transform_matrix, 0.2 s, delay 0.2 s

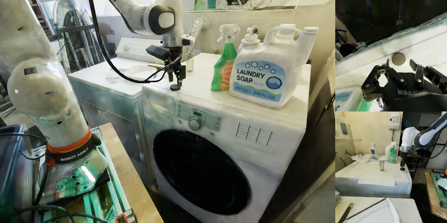R 457 120 110, 0 -1 -100, 2 100 -1, 73. Camera 86 -484 429, 39 73 -56, 86 -51 -7
matrix: -1.000 0.015 0.002 0.457 0.015 1.000 -0.007 0.120 -0.002 -0.007 -1.000 0.110; gripper: 0.073

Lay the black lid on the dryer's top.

matrix: -1.000 0.017 0.005 0.454 0.017 1.000 -0.007 0.119 -0.005 -0.007 -1.000 0.096; gripper: 0.074
